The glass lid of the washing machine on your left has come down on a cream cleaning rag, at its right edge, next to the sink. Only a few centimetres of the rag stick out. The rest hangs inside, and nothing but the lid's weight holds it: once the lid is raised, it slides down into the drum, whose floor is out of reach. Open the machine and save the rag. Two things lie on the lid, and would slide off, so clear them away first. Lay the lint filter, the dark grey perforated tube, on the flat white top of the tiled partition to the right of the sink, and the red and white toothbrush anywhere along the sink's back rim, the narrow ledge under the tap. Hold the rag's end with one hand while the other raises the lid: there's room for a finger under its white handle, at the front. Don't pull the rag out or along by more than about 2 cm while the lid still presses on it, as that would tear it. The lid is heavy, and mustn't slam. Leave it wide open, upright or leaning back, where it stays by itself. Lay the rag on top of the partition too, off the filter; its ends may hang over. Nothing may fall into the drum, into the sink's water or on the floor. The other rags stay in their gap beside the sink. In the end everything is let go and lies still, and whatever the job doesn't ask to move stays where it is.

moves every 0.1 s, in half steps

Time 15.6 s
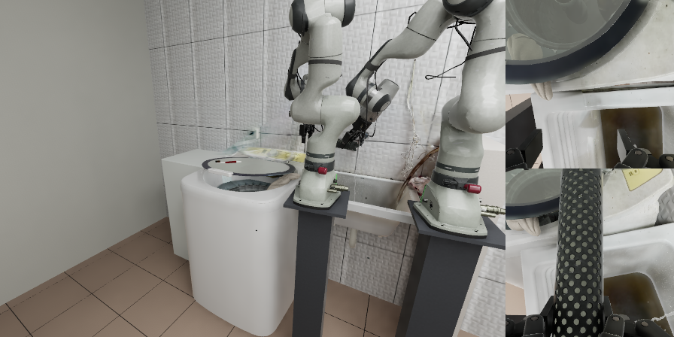C518 R619567550464585539573500568046e666436450 L575568579499600499560501580071e561435483

R560482483501518502490 L435510523500480503464
R561482482500520500490 L436512525500478503474
R565480484500522500490 L432514523500476503484
R567478483500522500490 L433512524500476503494
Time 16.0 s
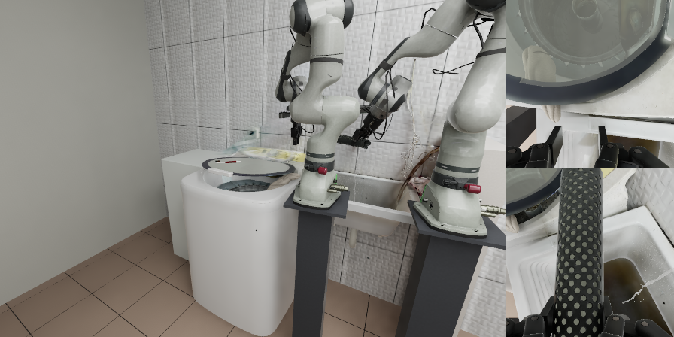C518 R633563548471585544583500556046e676435442 L561570583498600499545502589039e562435489

R565478484500522500490 L435512523500476503500
R564480485500520500490 L435512523500476503500
R563480484500520500490 L434512521500478503500
R564480482500522500490 L435512523500478503500
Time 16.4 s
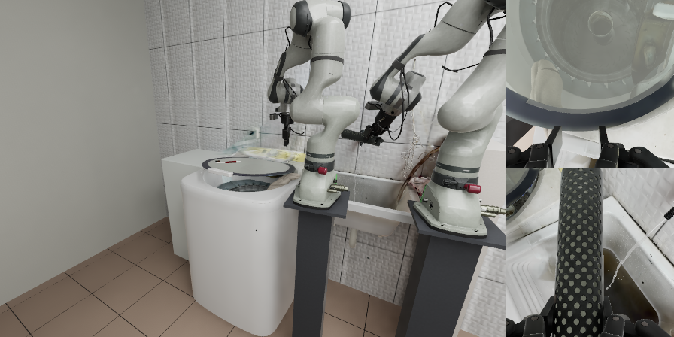C518 R645559546477585548590500543046e677435431 L548572586496600497531503595040e562435494

R564478482500522500490 L433512524500476503500
R565480484500522500490 L433512524498476504500
R564480485500520500490 L433512524498478504500
R561482485499518498490 L432510523500478503500
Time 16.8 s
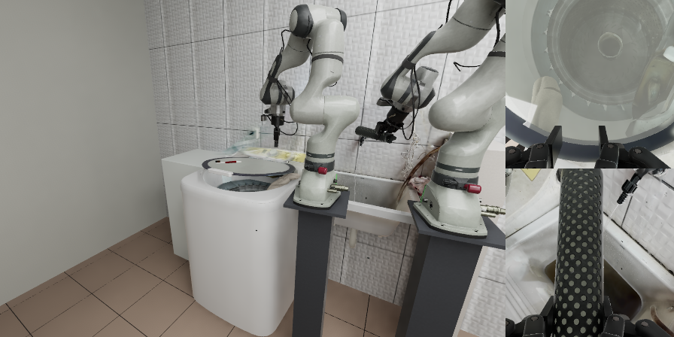C518 R660555543485585551596500528046e673436419 L534574590495600496514505599040e563437502

R559480486499520498490 L432512523500476503500
R564480485500522500490 L431512521500476503500
R565480484500522500490 L433512524498478504500
R565482484500522500490e454512464 L435512523498476504500
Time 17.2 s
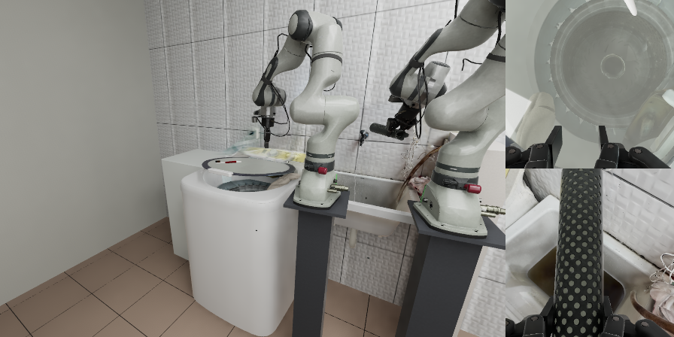C518 R675551540495585553599500510046e666438410 L518577595494600494494506600040e563441513

R564480485499522498490e447512472 L432510523500476503500
R565480487499522498490 L431512521500478503500
R565478487500522500490 L431512521498478501500
R567480486500522500490 L433512524498476501500
